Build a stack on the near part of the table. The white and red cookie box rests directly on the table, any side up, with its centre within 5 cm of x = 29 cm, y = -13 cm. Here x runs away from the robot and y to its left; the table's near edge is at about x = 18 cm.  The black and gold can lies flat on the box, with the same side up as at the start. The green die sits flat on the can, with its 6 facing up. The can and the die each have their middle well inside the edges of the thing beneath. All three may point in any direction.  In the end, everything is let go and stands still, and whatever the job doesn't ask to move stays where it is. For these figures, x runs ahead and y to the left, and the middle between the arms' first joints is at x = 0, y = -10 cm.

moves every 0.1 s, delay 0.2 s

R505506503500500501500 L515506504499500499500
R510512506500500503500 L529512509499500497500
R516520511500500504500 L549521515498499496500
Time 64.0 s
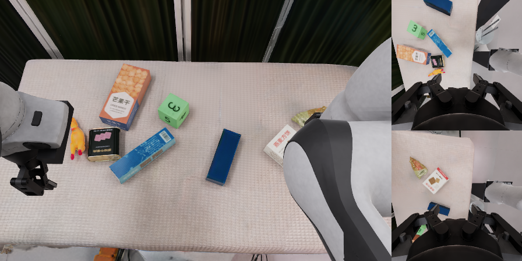C566 R559638289501600495502495400085e559550175 L436635292500600499498499400085e434550175

R522528514500500506500 L563529520497498494500
R526536516499500506495 L573537523495498494495
R529540517499500507495 L578541525494498493495
R529542518498500507493 L580541527493498493494
R528542518498501507500 L581540529493498493500
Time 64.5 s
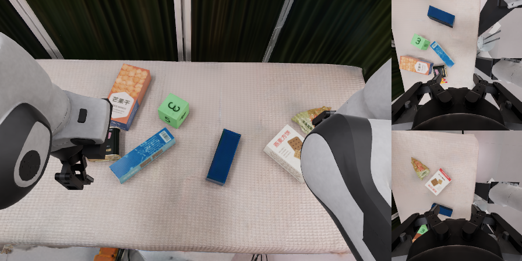C566 R564643293496600498501498400082e560548179 L454641296505600499497499400082e434547182

R526541518498501508500 L581539530493498493500
R526540518499501508500 L581538530493497492500
R526538519499500508500 L582538530493497492500
R527537520499500508500 L582539530493497492500
R528536522499500508494 L583539530493497492493
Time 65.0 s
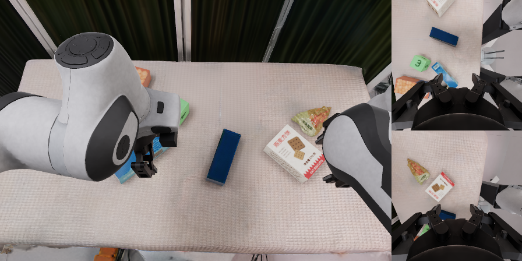C566 R575656298487599498500498400078e563544192 L483654303513599494497495400078e438543204

R529537523499501508494 L584540530493497492493
R529538523499501507493 L584540529493497492492
R529539523499500507500 L585540529493497491500
R528540523499500506500 L585540529494497491500
R528540523499500506500 L585540529494497491500
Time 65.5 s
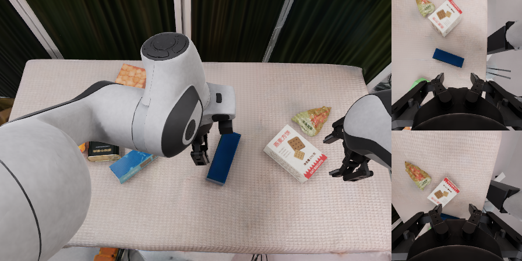C566 R584667304477597500499500400071e566543208 L511666311521597489497490401070e446546229

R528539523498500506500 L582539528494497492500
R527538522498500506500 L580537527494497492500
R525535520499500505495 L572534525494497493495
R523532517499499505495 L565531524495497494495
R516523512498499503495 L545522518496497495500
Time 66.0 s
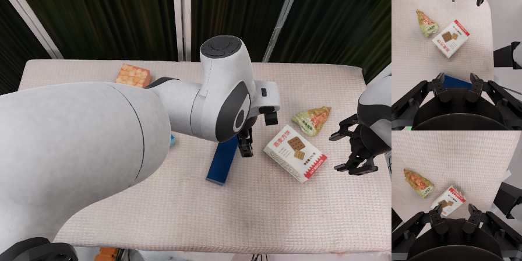C566 R593678310469595502498501400070e568545227 L540678319529594485497485401069e456557250

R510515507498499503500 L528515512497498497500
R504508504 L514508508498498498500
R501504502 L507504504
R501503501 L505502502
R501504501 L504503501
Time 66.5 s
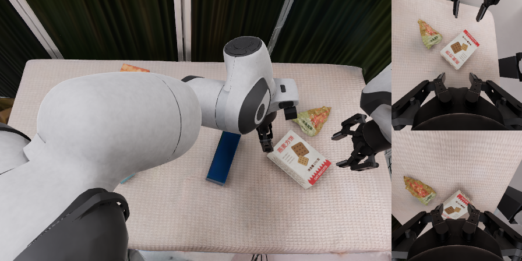C566 R598684313468595501498500400065e569548237 L552684323533593482497482402065e462566259

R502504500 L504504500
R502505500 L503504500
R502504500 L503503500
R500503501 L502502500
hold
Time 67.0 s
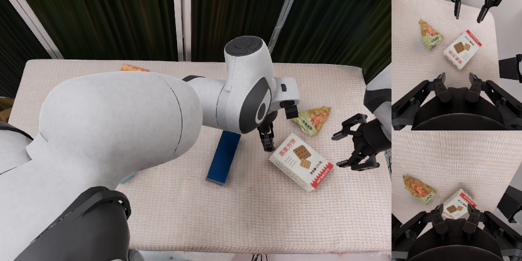C566 R598685313465594501498500400065e569548238 L553684323534592482498481402065e463567260

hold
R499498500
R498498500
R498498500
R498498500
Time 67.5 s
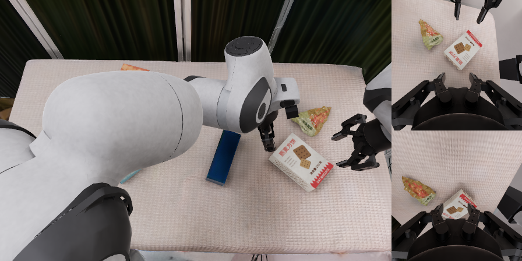C566 R599686314465594500499499400065e569549240 L554685323534592481499481402065e463568260

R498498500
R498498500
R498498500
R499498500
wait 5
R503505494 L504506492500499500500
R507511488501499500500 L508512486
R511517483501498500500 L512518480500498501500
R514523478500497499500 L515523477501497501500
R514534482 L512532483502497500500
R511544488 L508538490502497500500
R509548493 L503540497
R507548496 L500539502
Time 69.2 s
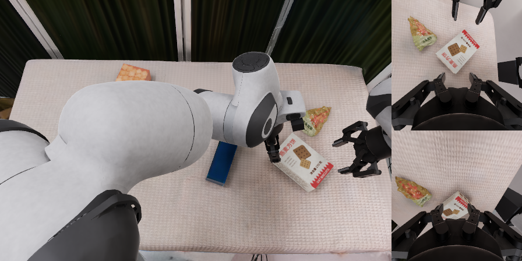C566 R600689309464593500501501400065e570549241 L557690317534592481500480402065e465569260

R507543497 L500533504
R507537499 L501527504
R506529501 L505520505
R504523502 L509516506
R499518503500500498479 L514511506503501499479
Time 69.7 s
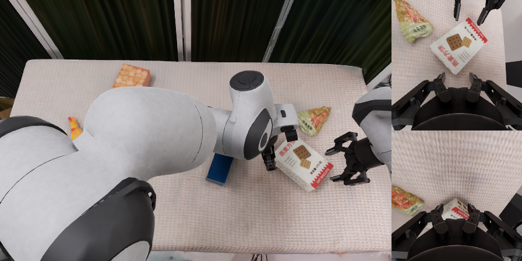C566 R600701307464593499501500400065e571553249 L557702315534592481503479402065e467574264

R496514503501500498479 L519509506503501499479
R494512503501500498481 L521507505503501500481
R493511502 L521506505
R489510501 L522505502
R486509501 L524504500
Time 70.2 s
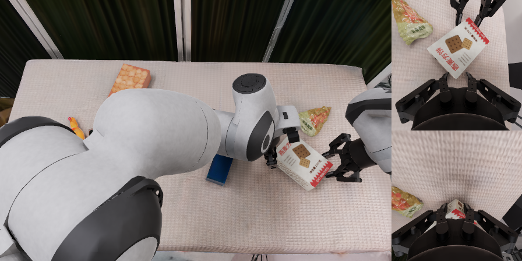C566 R598703309465594500501500400044e571555251 L559704315535592481502479402044e469576265

R485508501499500499492 L524503498501501500492
R485507501499500499492 L523502497501502500492
R485504501499500499492 L523499496501502499493
R483501501 L524496493
R481493501 L523489492
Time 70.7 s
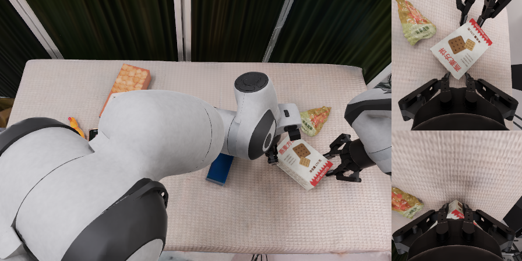C566 R598704309466594500501501400037e571554251 L560704317534592483504480402036e470576264

R480485500 L522482491
R479472499 L520470490
R477460498 L519458489
R474450496 L516447487
R472444494 L514440486
R471457493499500503500 L513453485
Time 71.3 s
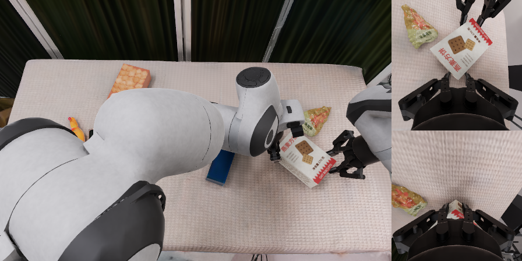C566 R600698310468595500501500400036e570552247 L561699318535592483504481402036e469574263

R471473492499500503500 L512469484
R471489492498499503500 L513485483
R473498492497499502500 L514495482
R474501493496498502500 L515498483
R475500495497498502500 L516496484
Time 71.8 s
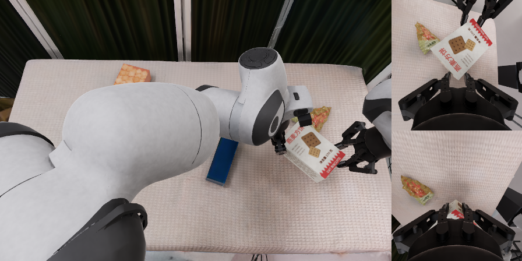C566 R599685310467595503500503400036e569547235 L560686319535592483503481402036e466568258

R476500496497499502500 L517495486
R476499496497499502500 L518494486
R476499496497499502500 L518494486
R469499493497499502500 L510494483
R462499490497499502500 L503494480
R443499483497499503500 L485493473
R428497477498499503500 L469491467
R413496471499499503500 L455489461502503498500
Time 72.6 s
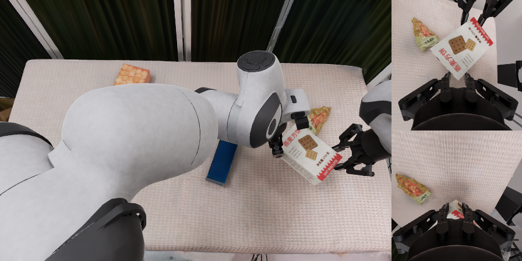C566 R596687308467594501500501400036e569547234 L558688317533593482504480402036e465567258

R405495467500500503500 L446488457503503497500
R401494464501500504500 L442487455503503497500
R401494462501500504500 L442487454504504498500
R403494462501501504500 L444487454504504498500
R405494462501501504500 L446487454504504498500
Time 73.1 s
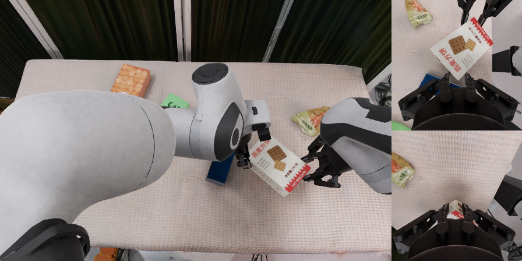C566 R573687300464593499501499400036e565544225 L534688309533592480504478403036e455558251

R406493463501501504500 L448487455504504498500
R407493463501500503500 L448488455504504498500
R408492464 L449488455503504498500
R408492464 L449489455503505499500
R411495466 L452492457502505499500
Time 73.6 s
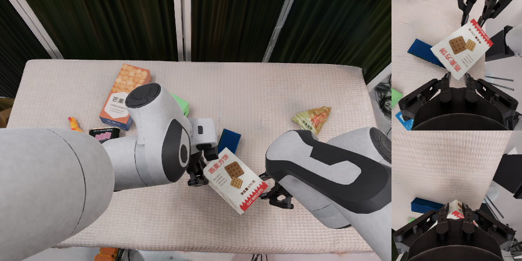C566 R544688289461592499499499400036e561542214 L505688298534592481505479402036e446548236

R415499468501499502500 L456495458501505498500
R433511476 L473508465501505497500
R449523484 L489520472500505497500
R466534493 L506530481500505497500
R477542501 L516536487499505498500
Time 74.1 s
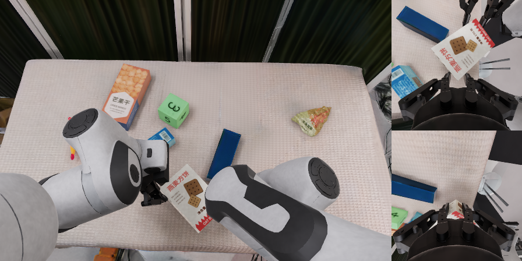C566 R518690278459591501498500400036e557542211 L480690288533593484505481402036e442544225

R481539507499497499500 L520534493499504498500
R482534510499498499500 L522531495498504499500
R483527511 L522525498499505498500
R483521512 L522520499499505498500
R483513512 L522513498499505497500
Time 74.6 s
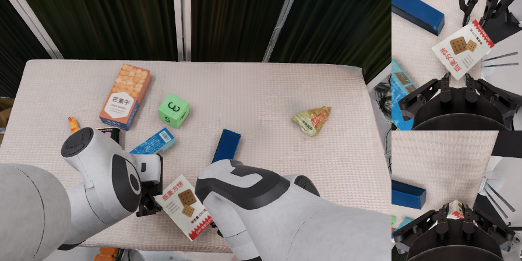C566 R515701274459591501498500400036e549544224 L477700284533593484504482402036e442546232

R482508512 L522508498499504497500
R483505511 L522505497499504497500
R483504511 L522504496499504498500
R483504511 L522504496499504498500
R483504511 L522504496499504498500
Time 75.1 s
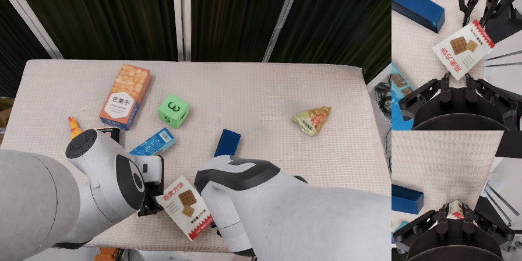C566 R515704275459591500499500400036e546546230 L477704285533593484504482402036e443548237

R483504511 L522504496499504498500
R483504511 L522504496499504498500
R493503509500499500511 L512503498499504498510
R503502508500499500511 L502501499499504498510
R512491507500499500518 L493490500499504498517
R523481503500499499508 L483480503499504498509
R521460504499502499508 L476460506501506498507
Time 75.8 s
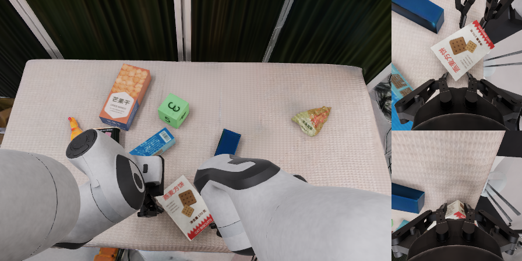C566 R515704275459591500499500400047e547546229 L478704284533593483504481402046e443548236

R516441502500504500500 L470442509502507499500
R488442509499511499500 L460443523506513498500
R464451515498517499500 L451451534509519498500
R444472521496520496500 L445470544511525497495
R433492525493521494500 L443488549511529495495
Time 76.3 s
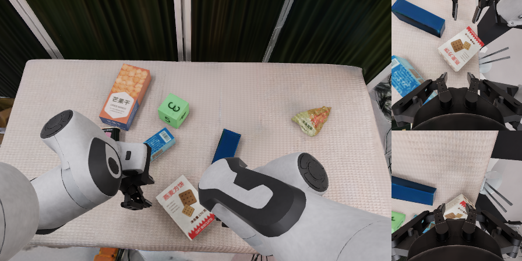C566 R516690281460592500494497400055e554543217 L470691289536591482495482402054e439545227

R427505533492522492505 L443501552510531495493
R424515539491523491505 L444509554509532495500
R422521543491524491506 L445513557508532495495
R421525546491524492500 L445514558508533495500
R420525547491524493500 L444514559508533496495
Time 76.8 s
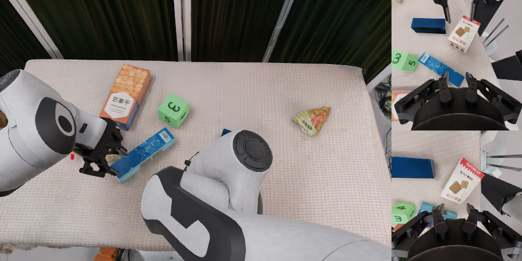C566 R490680290464593503466490406060e550543217 L451683308538591485463501407046e434545230

R418523547492525494500 L443513559509533496500
R420521546493524494500 L444512557508531496500
R423520544492523494500 L446511555508531496500
R435519539493519495505 L452511547506527497500
R446517535495516495505 L459511540505523498500
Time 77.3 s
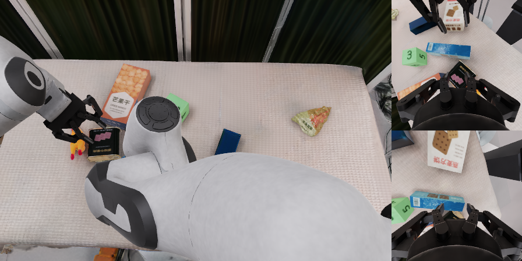C566 R461683305472596502438484423061e536550236 L433684329540590484432517428041e427552247

R467516526497510496500 L472510526503516500500
R483515518499505496500 L482509514501511502500
R494513511500502497500 L489507504499508502500
R500511507500501497500 L491505500499506503500
R501510505501501497500 L491504499499505503500
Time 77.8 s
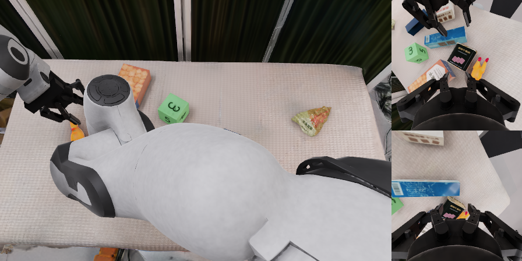C566 R445685314474597500426480435066e526558244 L423686342541589483421525444041e421560258

R500509505501501497500 L491504499499505503500
R499508504 L493503500499504502500
R498507503 L495503500499503501500
R498505502 L497503501
R499502502 L498502500
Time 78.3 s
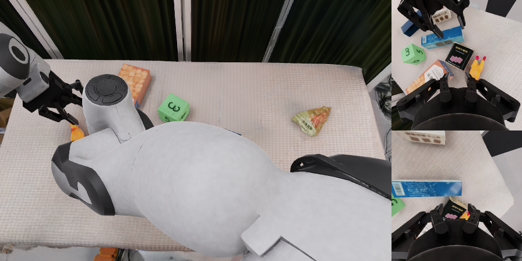C566 R445687315476597501425482436066e525559245 L422686341539590480419523447041e421560258

hold
R501498501
R501498500
R501498499
R501499499
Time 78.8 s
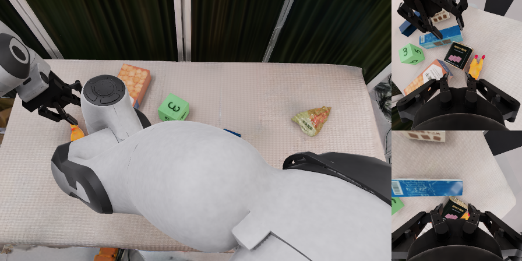C566 R445688316477597501425483436066e523560246 L421687342538590479418523448041e421561259

R501499498
R501499499
R501499498
R501499499
R501499499
R501499498
R501499498
R501499499
R501499499
R501499499
R497508502500499500508 L502508497503498502500
R493517506500498500508 L504518494505497504500
R491526509500498500509 L505528493505497504500
R489534511 L507532490504497503500
R488531512 L506525492502498501500
R488530511 L505523496502498500494
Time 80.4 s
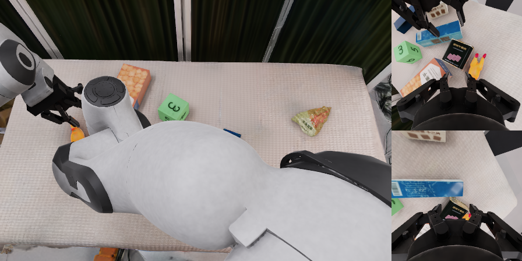C566 R445690316478597500425483436075e523561247 L422691341536592482418522448041e421561260

R489527510 L504523500502498499494
R490523510 L503523502503498499495
R491518509 L504520502503498499500
R491516509500498502493 L504519502503498499500
R492515508500498502493 L505518502503498499500
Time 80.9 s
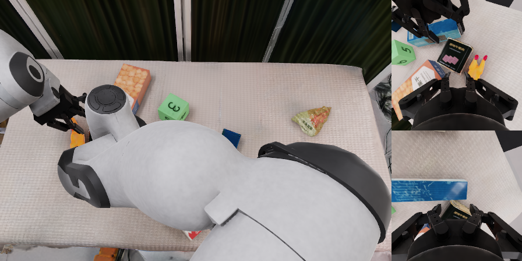C566 R444699317478598500425484436076e519566250 L422697338534592482417520448036e421562261

R492515508500498502494 L505519502502498499500
R492515508 L506521502502497499500
R493516507 L505523501502497499500
R494516507 L505525501502497499500
R494514507 L504525501502497499500
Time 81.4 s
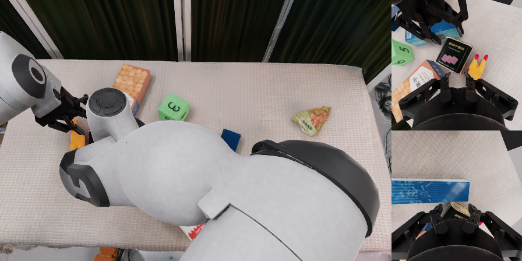C566 R444701317479598500425484436069e518567252 L422698338534592482417520448036e421563261

R493511507 L503523501502497499500
R493509507 L502520501502497499500
R493507508 L501517502503497498500
R493507508 L501514502503497498500
R493507508 L502510501502497498500
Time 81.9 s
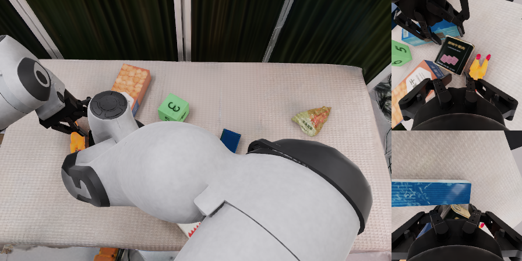C566 R444703317479598500425484436069e517568252 L423702338534592482417520448036e421564263

R494507507 L502504500
R495506505 L502499502
R497504502 L502497502
R498501500 L501496502
R499498499 L501497501
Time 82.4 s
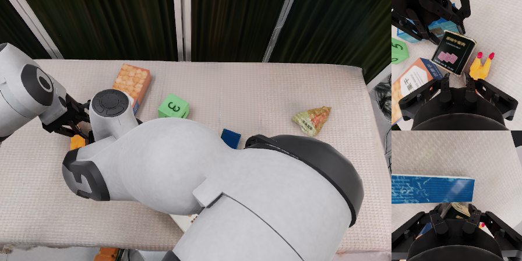C566 R443705319477597500426483435069e517570254 L423705338536592484419522446036e420565264

R500497499 L500497501
R501497499 L500497500
R501497499 L501497500
R501497499 L500497500
R501497499 L500497500
R501497499 L500497500
R501497499 L501497500
R501497499 L501498500
R501498498
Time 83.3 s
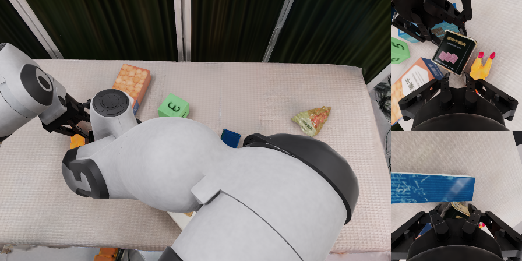C566 R442706319477597500426482435069e517571255 L423705338536592484419523446036e420565264

R502498498
R502498498
R502498498
R502498498
R502498498
R502499498
R502499498
R502500498
R502501498
R501501498
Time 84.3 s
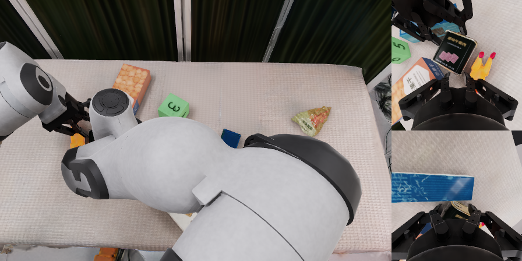C566 R442705319476597500426482435069e517571255 L423705339536592485419523446036e420565264

R501502499
hold
hold
hold
hold
hold
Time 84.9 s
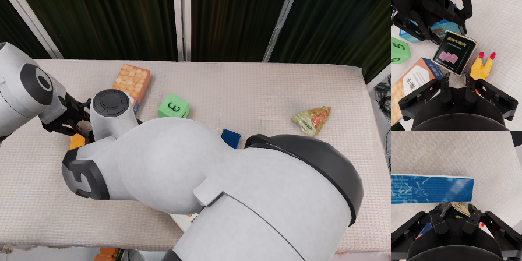C566 R442705319477597500426482435069e517570254 L424705338536592484419523446036e420565264

hold
R499501502500501500491 L501500498500500500494
R498501504500501500491 L503500496500500500494
R495501506500501500492 L505500493500500500495
R491501509 L508500490
R489500511 L510500488
R487500513 L512499486
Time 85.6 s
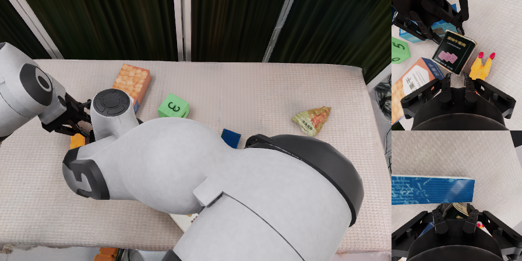C566 R443705318477597500426482435060e517570254 L423705338536592485419523446030e420565264

R486499514501500501493 L512499487500501500493
R486499515502501501493 L511498487499501500493
R486496516502501502493 L511496488499501499493
R485493518503501502500 L513494484498501499500
R486485517503501502500 L515488483497501499500
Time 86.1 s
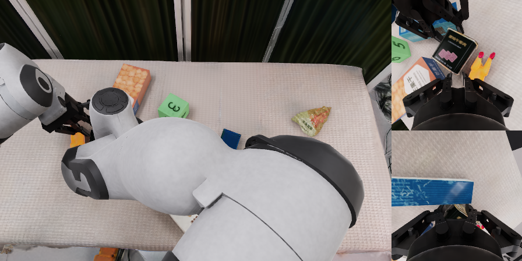C566 R444705317479598497426482435053e517570254 L423704339535593487419523446023e421564263

R487478516503501502500 L516481482497501499500
R488465516503501502500 L517469482497501499500
R489454516504502503500 L517460481497501498500
R491444515504502503500 L518452480496501498500
R492438514505502503500 L519448478495501498500
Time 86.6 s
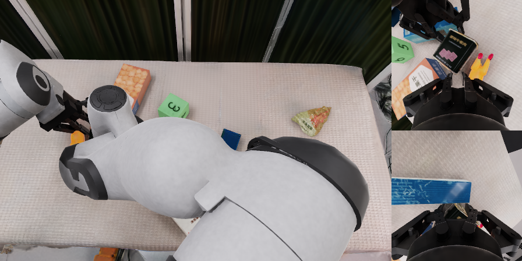C566 R444702317479598496426482435053e518568253 L423699339535593488419524447023e421561260

R492451513505502503500 L518462476494501499500
R490466513505502502500 L516478476494501499500
R489481513505502502500 L514493476494501500500
R488490514505501501500 L513503477493501500500
R487492516505501501500 L513505479493501500500
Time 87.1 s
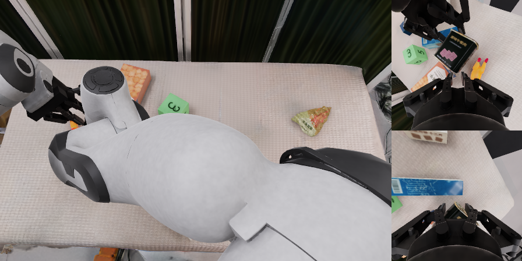C566 R445688317478597496426480435053e523561247 L425684339536593490419526447023e424555252

R487491518506501502500 L512504481494501500500
R486490520506502502500 L512503483494501500500
R486490520506502502500 L512503483494501500500
R486490520506502502500 L512503483494501500500
R490487518506501503500 L514500481494500500500
R494485515507500503500 L517497478494499500500
R507482507508496505500 L529495468493495499500
R521480499510493506500 L541492459492492498500
